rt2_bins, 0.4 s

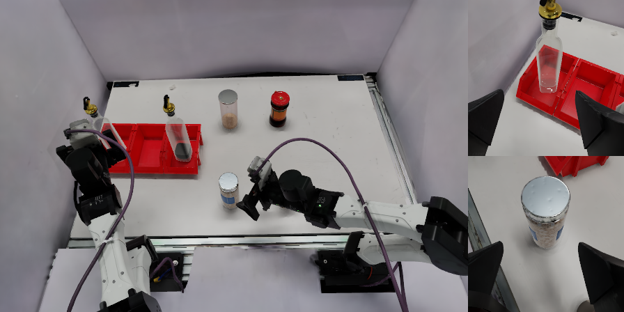R 175 7 146, 45 82 -36, 87 -48 0, 86. L 270 425 260, 90 40 -18, 41 -91 0, 85. Camera -199 17 952, 53 3 -85, -1 -100 -4

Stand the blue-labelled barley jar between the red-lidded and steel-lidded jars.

0 147 151 122 138 122 126 0 128 128 128 128 128 128 1
